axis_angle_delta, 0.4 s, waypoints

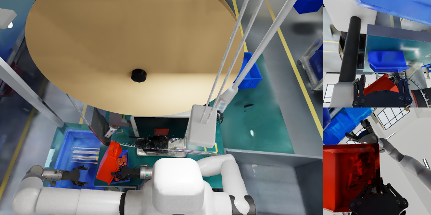R 154 309 499, 0 100 10, -82 -6 57, 7. L 153 485 385, 11 -69 -72, 97 22 -6, 72. Camera -36 45 1550, 47 2 -88, 2 -100 -1

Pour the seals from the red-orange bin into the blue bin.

right position: 0.8 -0.4 2.1; rotation: -0.46 0.88 -0.11 15.5; gripper: 0.0
left position: 0.0 0.0 0.0; rotation: -0.29 -0.89 0.35 0.1; gripper: 7.2
